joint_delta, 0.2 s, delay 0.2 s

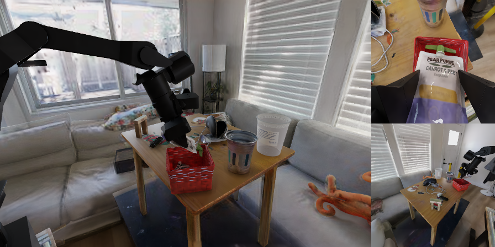R joints -12 111 100 -57 5 19, 442 -110 145, 34 -16 -93, -53 -85 -5, 58. Camera 129 -461 375, 64 68 -37, 72 -69 -2

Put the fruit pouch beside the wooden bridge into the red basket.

R490584541483479524493
